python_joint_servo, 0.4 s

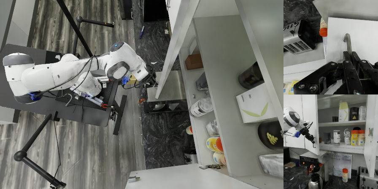R joints 54 -47 -48 -147 -67 134 54, 507 -9 588, 59 -10 -80, 15 99 -1, 9. Camera 491 -353 1421, -6 30 -95, 98 19 0
arm.servo_j([0.942, -0.827, -0.836, -2.567, -1.171, 2.344, 0.946])
arm.gripper.move(0.009)

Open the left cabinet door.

arm.servo_j([0.848, -0.969, -0.652, -2.716, -1.146, 2.228, 1.066])
arm.gripper.move(0.000)
